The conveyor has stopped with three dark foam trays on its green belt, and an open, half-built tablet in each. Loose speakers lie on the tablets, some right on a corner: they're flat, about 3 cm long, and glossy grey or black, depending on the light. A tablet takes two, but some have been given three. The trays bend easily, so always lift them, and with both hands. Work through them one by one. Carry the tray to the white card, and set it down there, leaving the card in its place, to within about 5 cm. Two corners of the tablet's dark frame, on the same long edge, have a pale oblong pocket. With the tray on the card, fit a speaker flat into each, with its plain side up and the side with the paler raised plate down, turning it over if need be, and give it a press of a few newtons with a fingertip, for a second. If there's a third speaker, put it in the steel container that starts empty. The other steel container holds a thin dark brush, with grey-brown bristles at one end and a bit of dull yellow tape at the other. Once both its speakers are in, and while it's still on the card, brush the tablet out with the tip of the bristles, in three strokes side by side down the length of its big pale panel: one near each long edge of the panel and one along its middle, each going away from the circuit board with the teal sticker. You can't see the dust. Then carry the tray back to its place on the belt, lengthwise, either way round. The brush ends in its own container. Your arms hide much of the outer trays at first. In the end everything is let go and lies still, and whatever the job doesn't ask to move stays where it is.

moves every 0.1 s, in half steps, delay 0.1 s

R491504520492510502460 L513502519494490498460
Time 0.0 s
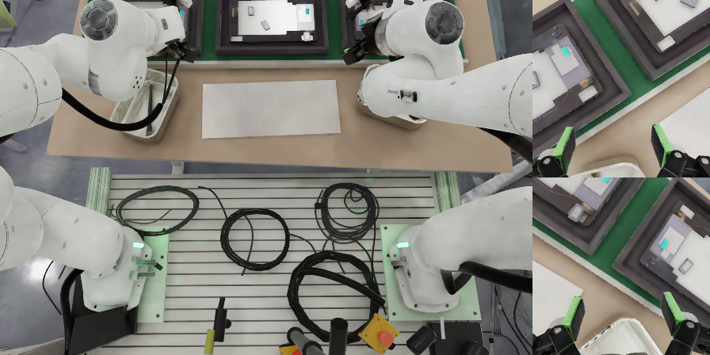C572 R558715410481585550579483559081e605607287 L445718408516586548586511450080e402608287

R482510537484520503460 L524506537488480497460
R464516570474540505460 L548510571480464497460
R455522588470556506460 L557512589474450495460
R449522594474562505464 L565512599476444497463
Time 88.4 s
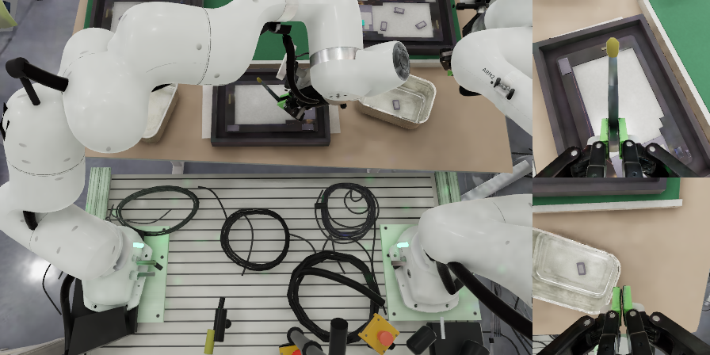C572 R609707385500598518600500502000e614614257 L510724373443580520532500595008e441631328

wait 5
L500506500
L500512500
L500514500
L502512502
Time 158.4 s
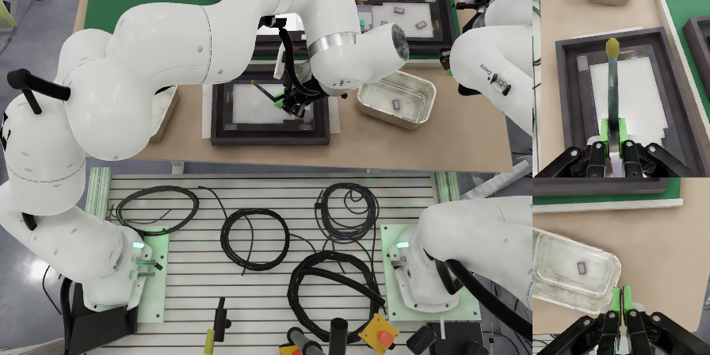C572 R609707385500599517600500502001e612614257 L507722372441580509515500599008e442630325

L502514498e511500491
L498504502e507498488
hold
hold
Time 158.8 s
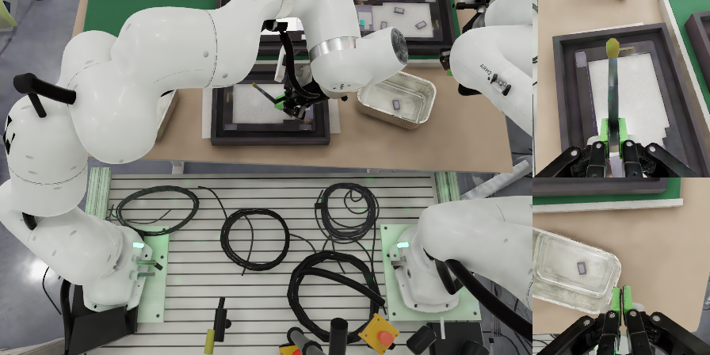C572 R609707385500599517600500502001e612614257 L508723371441580510516499599008e443630324

hold
hold
hold
hold
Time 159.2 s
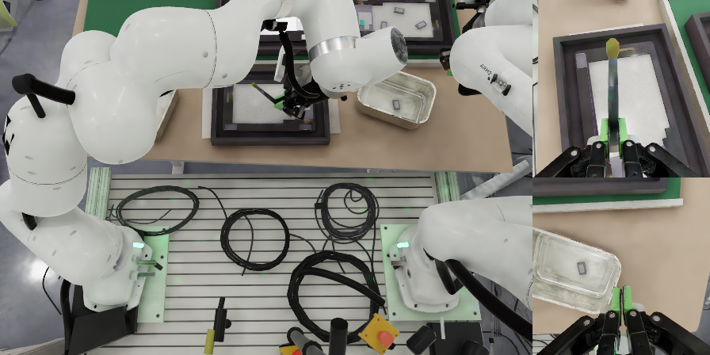C572 R609707385500599517600500502001e612614257 L508724371441580509516500599008e443630324

L502508502
L504514502
L504516502
L502510502
L490504499e503490482
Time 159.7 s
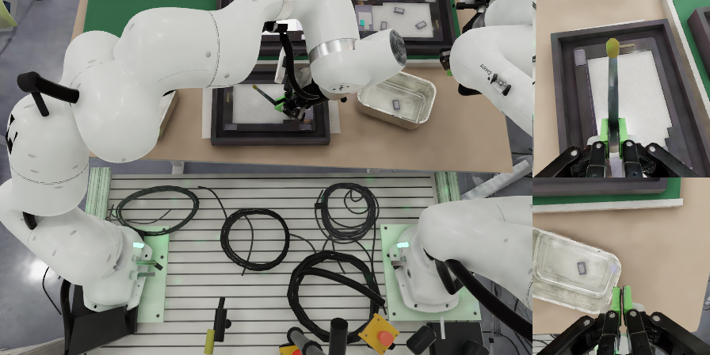C572 R609707385500599517600500502001e612614257 L508726371441580509516500599008e444630324

L478504499e495482476
L458504498
L448502497
L444502499
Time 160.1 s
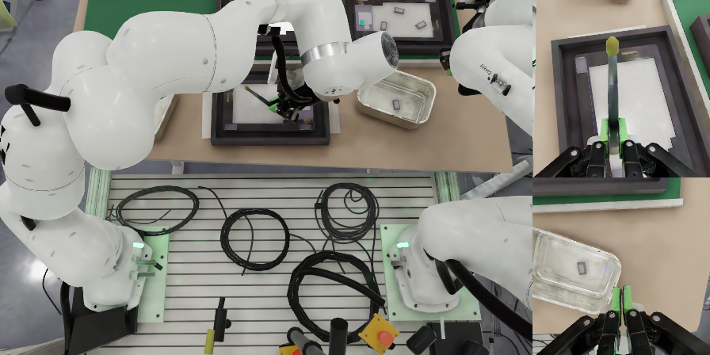C572 R609707385500599517600500502001e612614257 L501727371440580509515500599008e441627321

L446502497
L448502497
L446502497
L446502499e474474467
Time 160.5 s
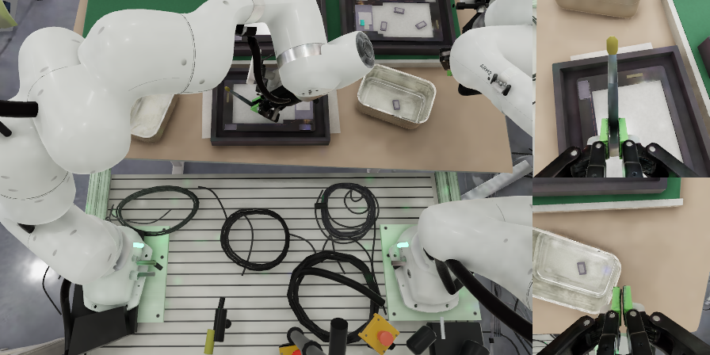C572 R609707385500599517600500502001e612614257 L490727371440580509515500599008e434621316

L446502497e476474465
L446502497
L446502497
L448502499
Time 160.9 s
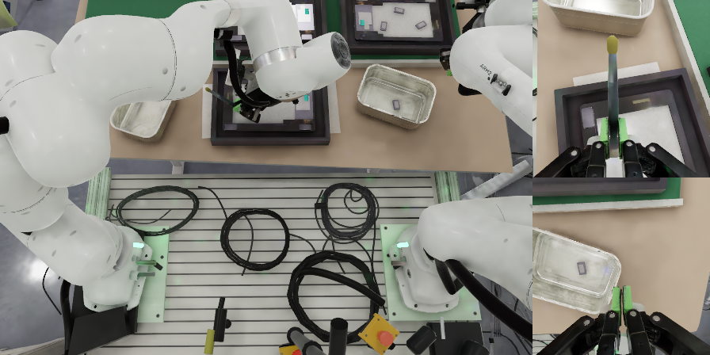C572 R609707385500599517600500502001e612614257 L479727371441580509515500599008e429616311

L450502499
L460498498
L470496498
L500486502
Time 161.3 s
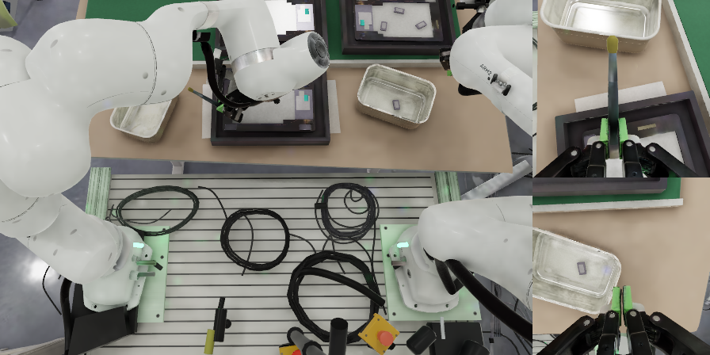C572 R609707385500599517600500502001e612614257 L471727371441580509515500599008e425614308

L524478507
L567482521
L599492529
L616502536
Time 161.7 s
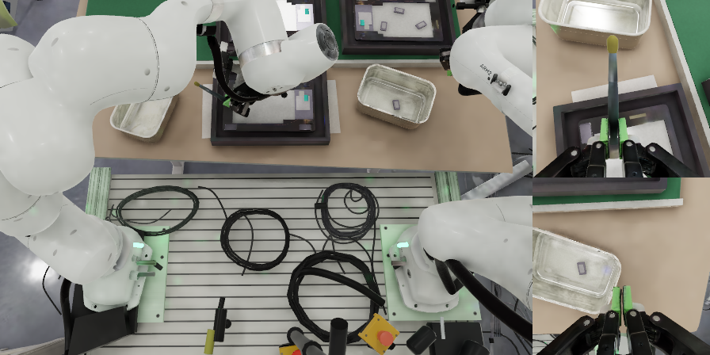C572 R609707385500599517600500502001e612614257 L483724374442581510516500599008e430618312

L612498536
L595494529
L579498522e567554519
L550506511e548538506
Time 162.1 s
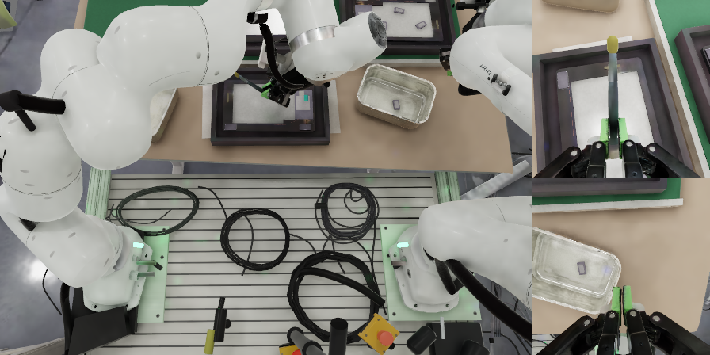C572 R609707385500599517600500502001e612614257 L503725381441580509516500599008e442628321

L530506504
L508500500
hold
hold
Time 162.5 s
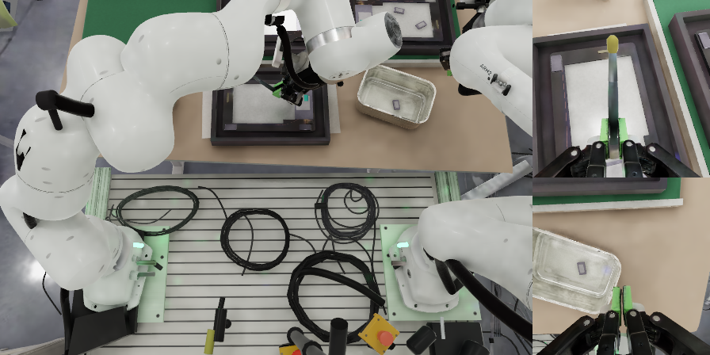C572 R609707385500599517600500502001e612614257 L507726381441580509516500599008e447632322

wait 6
L500506500
L500510500
L498512500
L498510500
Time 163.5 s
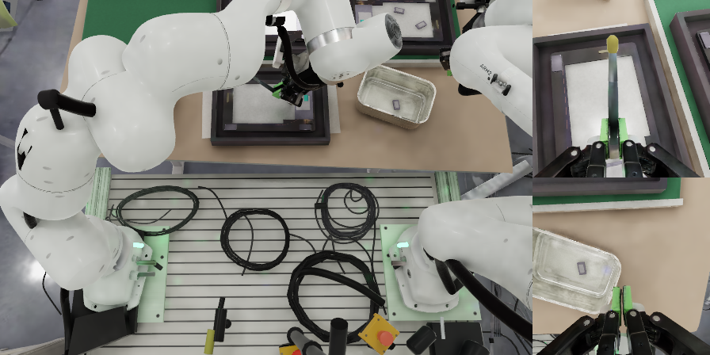C572 R609707385500599517600500502001e612614257 L507727381440580509516500599008e447632322

L488506501
L476504501
L458504500
L448504499e473468477
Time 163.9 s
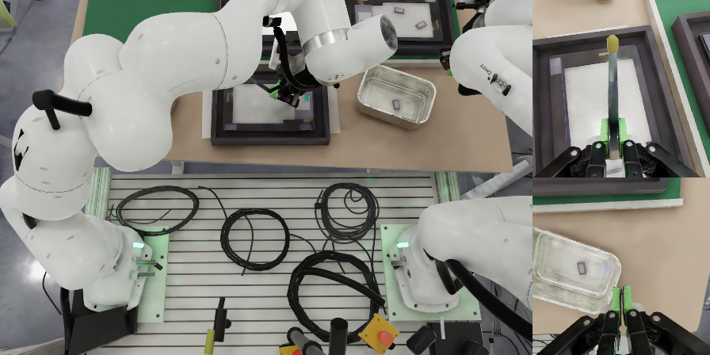C572 R609707385500599517600500502001e612614257 L502728381440580509515500599008e445630321

L444502499e471466472
L446502497
L448504497
L446504499
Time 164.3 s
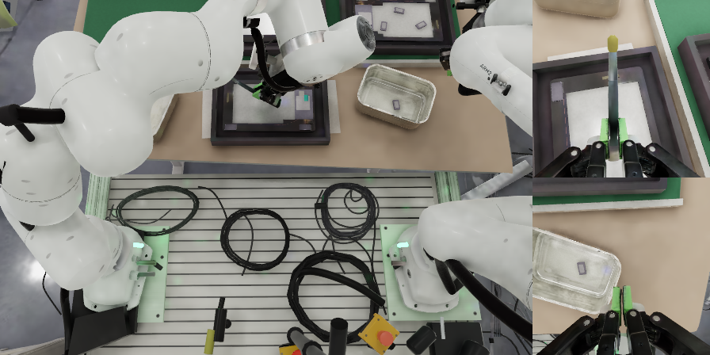C572 R609707385500599517600500502001e612614257 L491728381440580509515500599008e439624317

L446504501
L444502499
L446504499
L446502499
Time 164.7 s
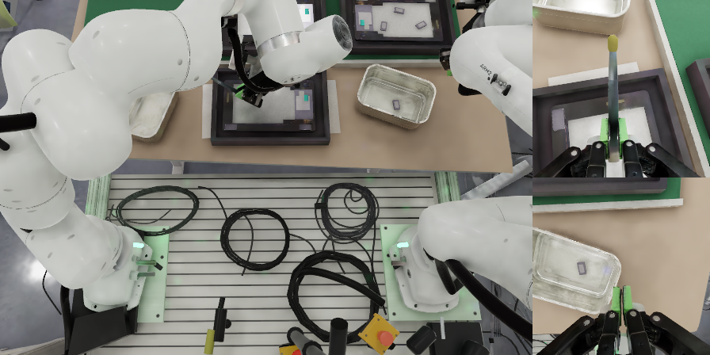C572 R609707385500599517600500502001e612614257 L480728381440580509515500599008e433619314

L448502499
L448502499
L460502500
L470498500
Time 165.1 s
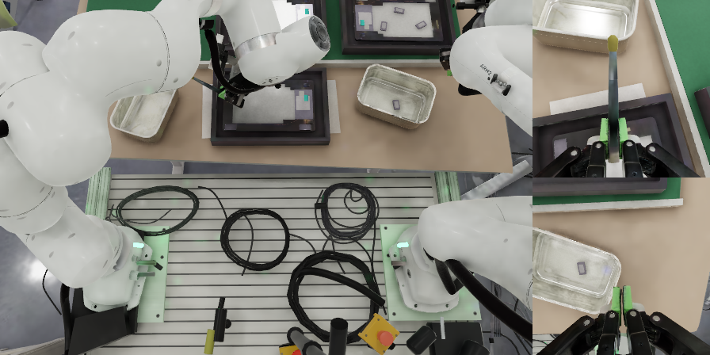C572 R609707385500599517600500502001e612614257 L471728381440580509515500599008e428616311

L500488504
L520478507
L565482515
L599494519
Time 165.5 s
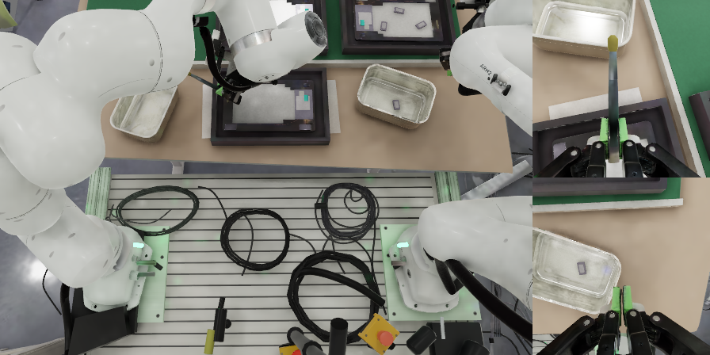C572 R609707385500599517600500502001e612614257 L475724383441580510516499599008e431618313

L619504526
L615502528
L595496523
L579500516e563554517
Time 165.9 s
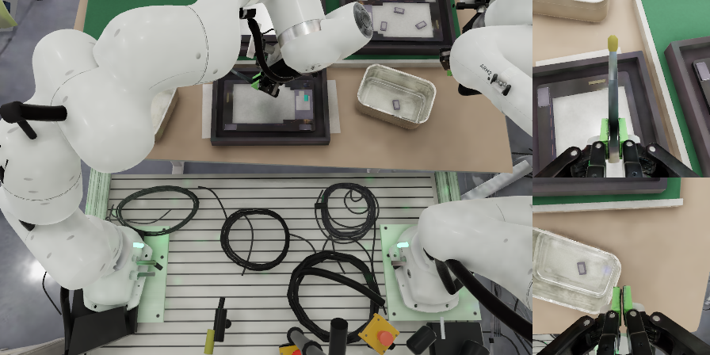C572 R609707385500599517600500502001e612614257 L498725388441580510516500599008e443628320

L550506509e544538504
L530508504
L508504500
hold
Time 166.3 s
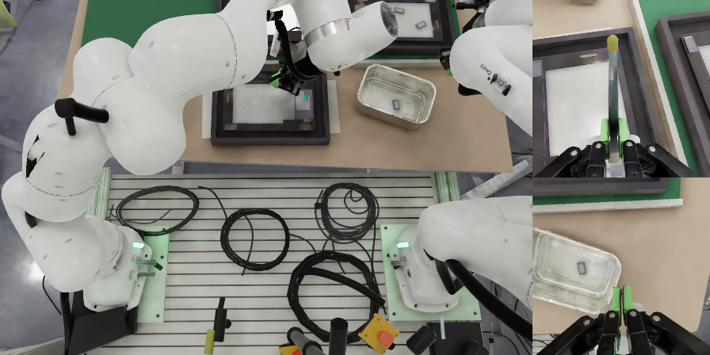C572 R609707385500599517600500502001e612614257 L505727389441580510516500599008e450634322

hold
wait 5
L500504500
L500510500
L498512500
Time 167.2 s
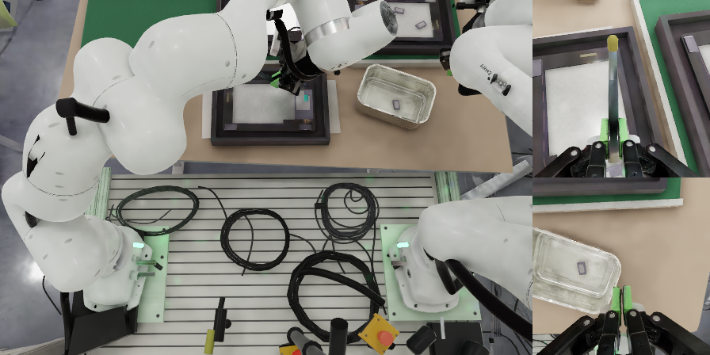C572 R609707385500599517600500502001e612614257 L505727389440580509516500599008e450634322

L500512502
L490506505
L482506509
L463506512
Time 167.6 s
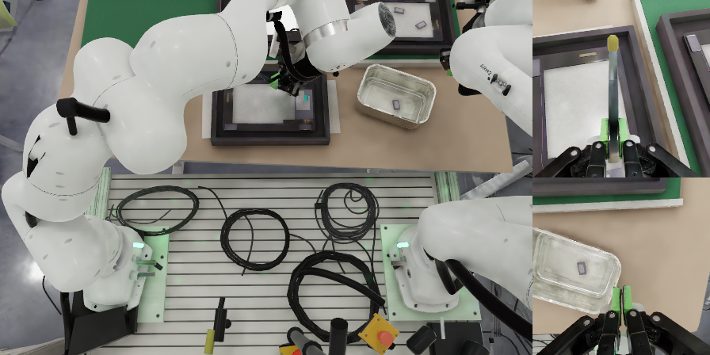C572 R609707385500599517600500502001e612614257 L503729389440580509515500599008e449633322

L453504514
L447504509
L448504503
L448504499
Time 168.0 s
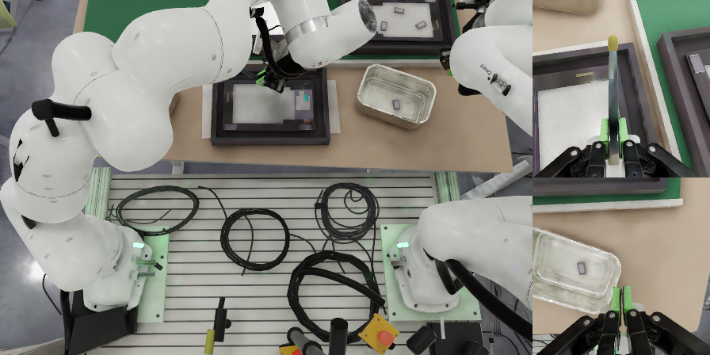C572 R609707385500599517600500502001e612614257 L493729391440580509515500599008e444629321

L448504499
L448504501
L448502501
L448502501
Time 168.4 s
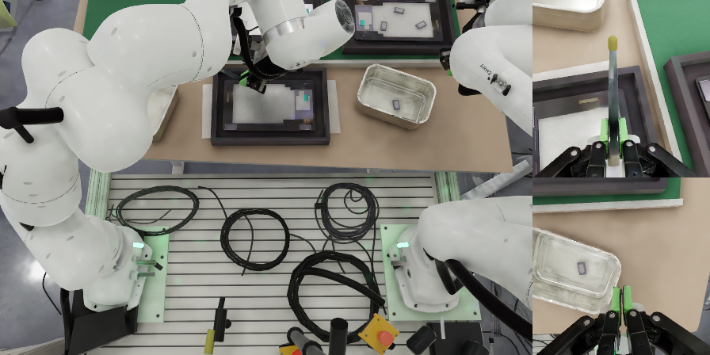C572 R609707385500599517600500502001e612614257 L483729391440580509515500599008e438623318

L448502501
L448504501
L448504501
L458502500
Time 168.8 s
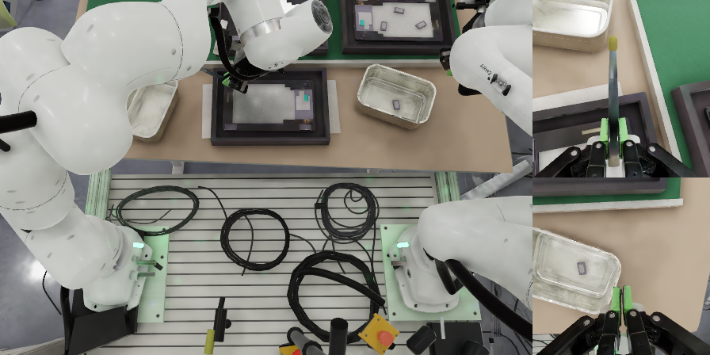C572 R609707385500599517600500502001e612614257 L472729391440580509515500599008e432620316

L468502500
L484494501
L492486502
L498482502
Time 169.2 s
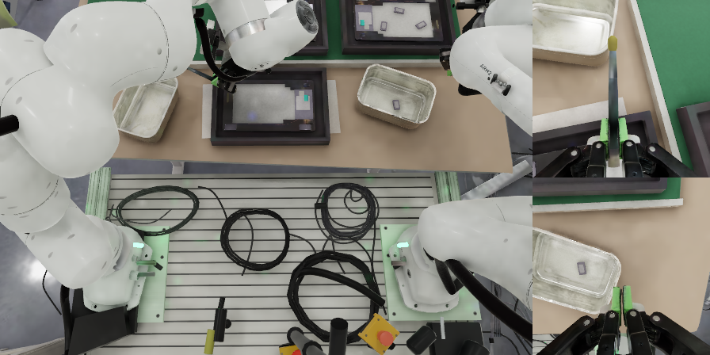C572 R609707385500599517600500502001e612614257 L467728391441580509515500599008e429617314

L498486500
L500496500
hold
hold
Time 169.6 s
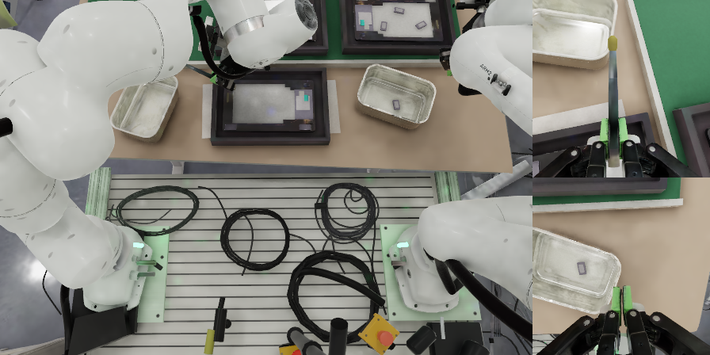C572 R609707385500599517600500502001e612614257 L467726391441580509516500599008e427616312

hold
L496480498498502500492
L490460495498504500492
L461450482481528487492
L434458467465552476492
L408468459463562470492
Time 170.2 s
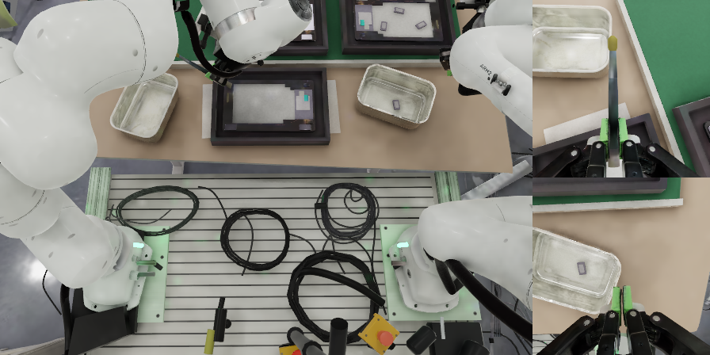C572 R609707385500599517600500502001e612614257 L461718388449585509536512593008e418612304

L410468457467564470492
L420488456471566472492
L418504460473568471492
L416530460479570471492
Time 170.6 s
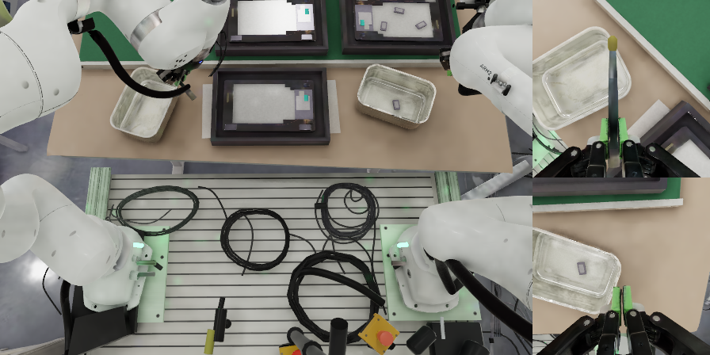C572 R609707385500599517600500502001e612614257 L443714379471595508578519560008e396608283

L416542460484570469492
L422554460488570469492
L426556462490570469492
L455578478497542482492
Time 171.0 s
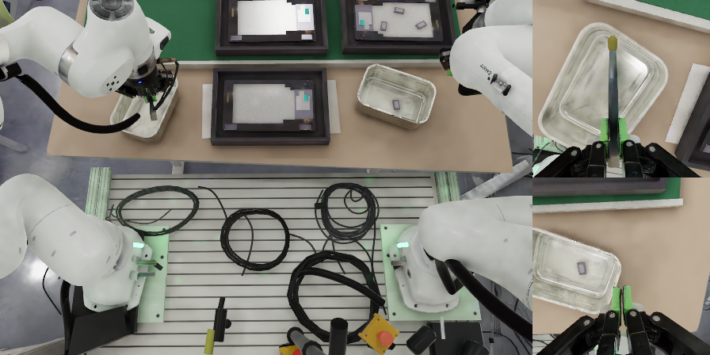C572 R609707385500599517600500502001e612614257 L426724371496600505599504510008e381611272

L480602491500512492492
L502590502e551472559
L502560506e545480550
L500520504
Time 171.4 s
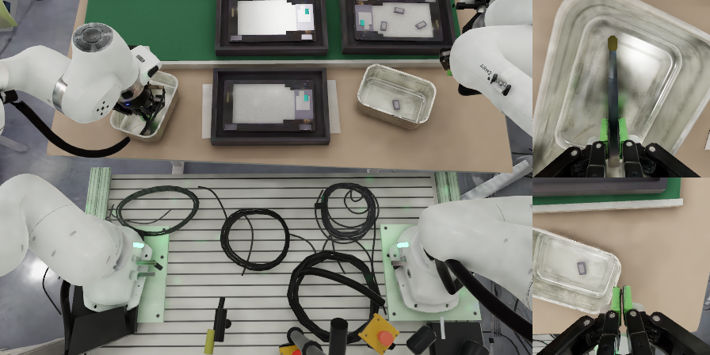C572 R609707385500599517600500502001e612614257 L423740370499600505600501505008e381611276

L500514498
L500508500
L500504502
hold
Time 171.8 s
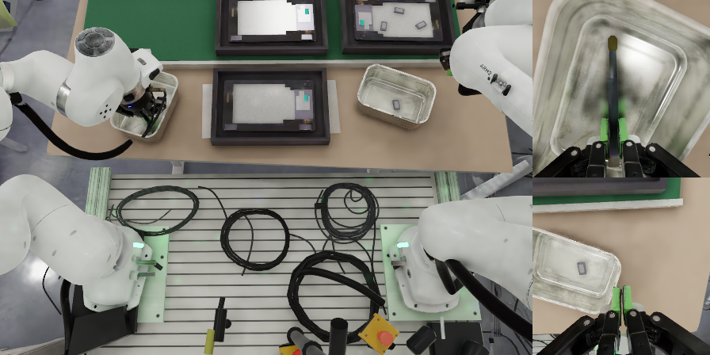C572 R609707385500599517600500502001e612614257 L423742370500600506600500505008e383610278

hold
R476506497504500500524 L500496502500500500516
R452512496508500500524 L500492502500500500516
R408524489512500501521 L500450500500500500516
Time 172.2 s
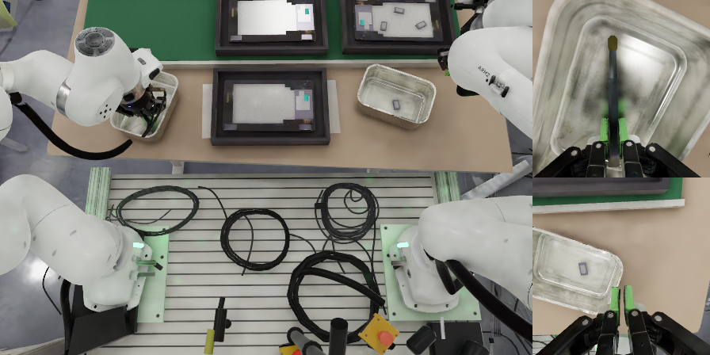C572 R604708385500598519600500502012e612614256 L423741370499600506600500505016e381611275

R386530488514500501513 L500410498500500500508
R370534489516500501505 L528404501506502500500
R372534489518502501500 L554430505510502501500
R374536490518502501500 L597478513518504501500
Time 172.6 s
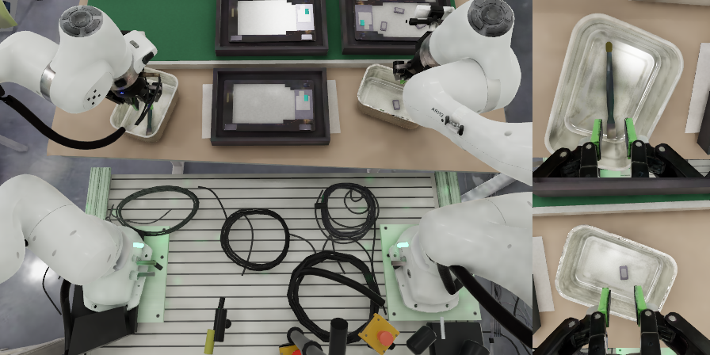C572 R579714382499595530600500502025e610615255 L428725371500599510600500504024e378613269

R372536489516502499500 L617492524524504501500
R374536492516502501500 L623506524526504501500
R376534494516500501500 L621506524526504501500
R398538495512500499500 L601512523516502501500
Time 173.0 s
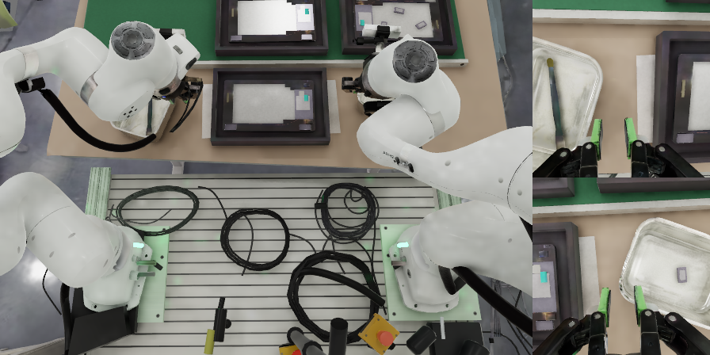C572 R553721379499591542600501502025e603613261 L453724375500596527600500500024e386610275

R416540498 L583522518508500500500
R444530501 L553522515
R460522502 L540516508
R486510501 L514506503
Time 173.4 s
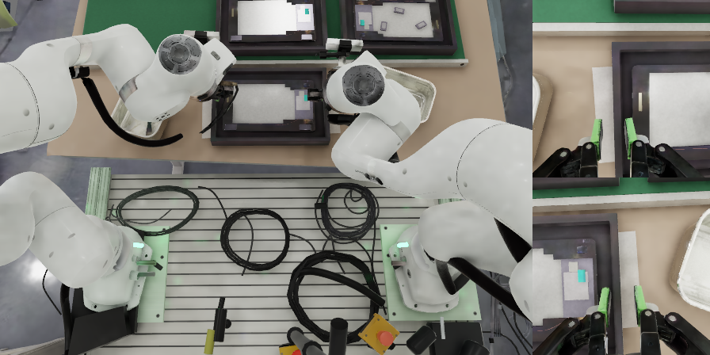C572 R540728379500590544600500501025e595611267 L466728378500595530600500500024e396608284

R494502500 L506500502
hold
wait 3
R500514500 L500516498
R500526500 L498528498
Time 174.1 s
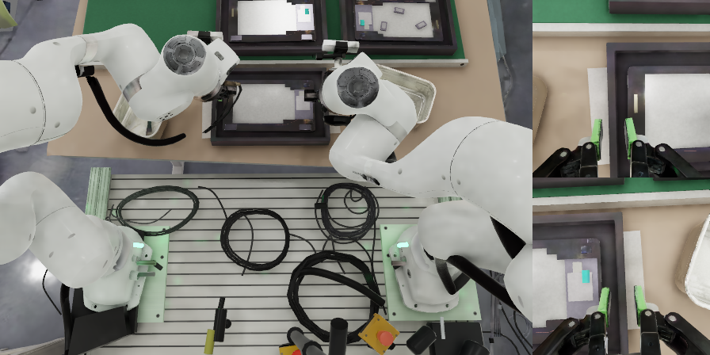C572 R539728378500590544600499501025e593611269 L466729378500595531600500500024e398608285

R498532502 L500534500
R498524504 L502524504
R498518502 L502516502
R498516500 L500516500
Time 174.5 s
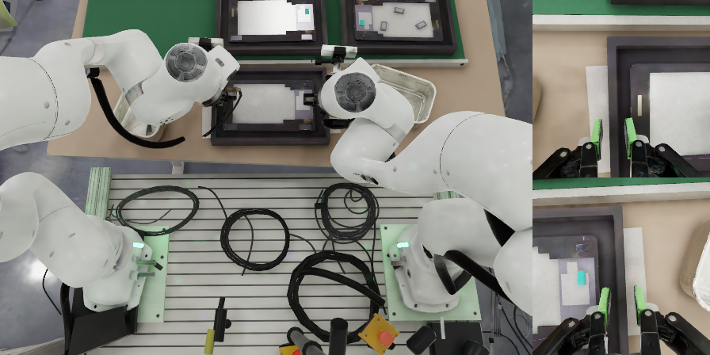C572 R539733379500590544600499501025e591610273 L466734378500595531600500500024e400608288

R498516500 L500516500
R500516500 L500516500
R498516500 L502516500
R498512500 L502512500
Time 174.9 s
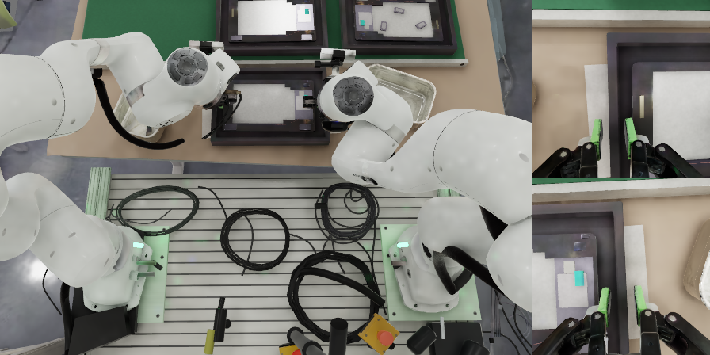C572 R539736378500590544600499501025e589610274 L466737378500595531600500500024e402608289

R498506502 L502506502
hold
hold
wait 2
R500500500500500502476 L500500500500500500476
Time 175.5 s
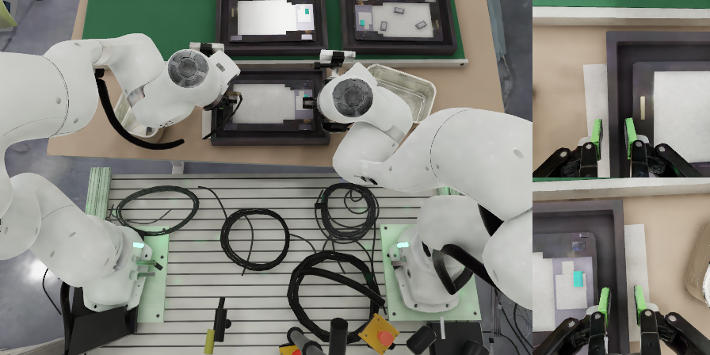C572 R539737379500590544600499501025e589610275 L466738378500595531600500500024e403608290

R500500500500500502476 L500500500500500500476
R500498498500500500479 L500498500500500500478
R500498498500500500488 L500498500500500500487
R500482498500500500489 L500480500500500500488
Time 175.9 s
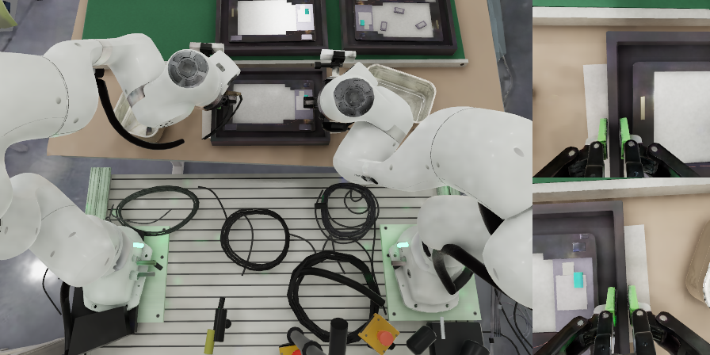C572 R539737379499590544600500501011e589610274 L466738378500595531600500500012e402608289

R500466498500500500489 L500464500500500500488
R498438500500500500489 L498436500500500500488
R496424500 L498424500
R471420519 L471422519
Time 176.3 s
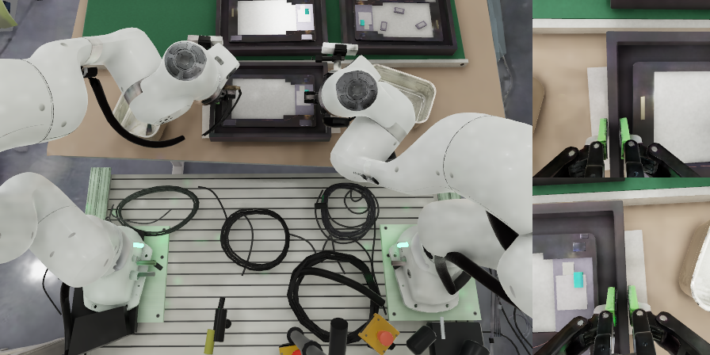C572 R539726379499590544600500501011e592610271 L466727378500595531600500500012e397608284

R446428535 L446430537
R413460562 L413460562
R400486575 L400484571
R392504581 L394502577
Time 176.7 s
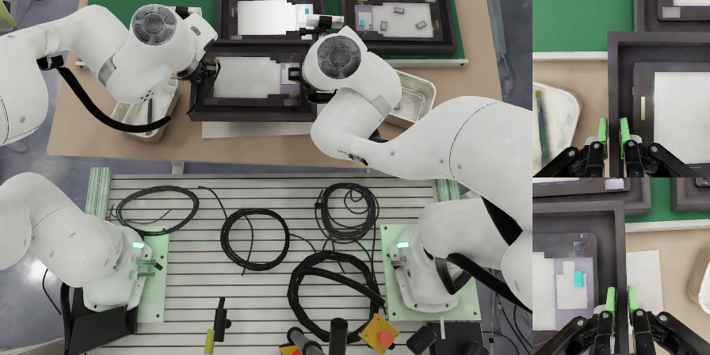C572 R523717389499590544600501502011e593610281 L450718389500595531600500500011e390609280

R396498583 L396498579
R396496579 L396496577
R394498581 L394498577
R394498583 L394500579
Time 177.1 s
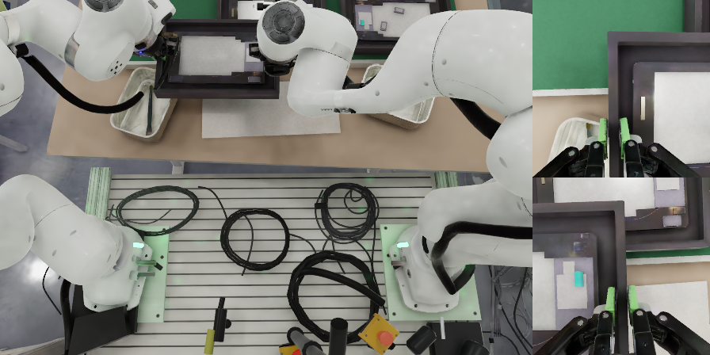C572 R501717405498590543600502502011e590614314 L428718405500595531600500500011e390608285

R396496581 L396500579
R400492577 L398500577
R398494579 L396500575
R396498583 L394502577
